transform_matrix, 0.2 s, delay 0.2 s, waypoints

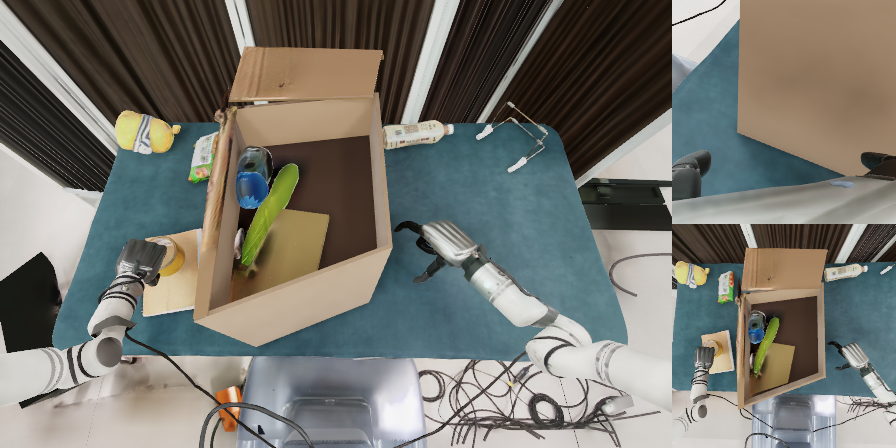R 450 -162 162, -11 76 -64, 92 32 22, 105, tips -22 60 147, -26 155 145, -30 75 86, -44 80 72, -61 76 63. L 437 430 74, -1 0 -100, 100 5 -1, 7, tips 4 96 117, 26 104 146, 27 75 91, 37 80 75, 56 79 69. Camera 201 -3 854, 42 0 -91, 0 -100 0
right matrix: -0.368 0.924 -0.107 0.450 0.571 0.315 0.758 -0.162 0.734 0.218 -0.644 0.162; gripper: 0.105; thumb: -0.022 0.060 0.147; index: -0.026 0.155 0.145; middle: -0.030 0.075 0.086; ring: -0.044 0.080 0.072; little: -0.061 0.076 0.063
left matrix: -0.048 0.999 -0.006 0.437 0.999 0.048 -0.005 0.430 -0.004 -0.007 -1.000 0.074; gripper: 0.007; thumb: 0.004 0.096 0.117; index: 0.026 0.104 0.146; middle: 0.027 0.075 0.091; ring: 0.037 0.080 0.075; little: 0.056 0.079 0.069

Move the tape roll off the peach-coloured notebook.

left matrix: -0.049 0.999 -0.005 0.437 0.999 0.049 -0.001 0.432 0.000 -0.005 -1.000 0.080; gripper: 0.000
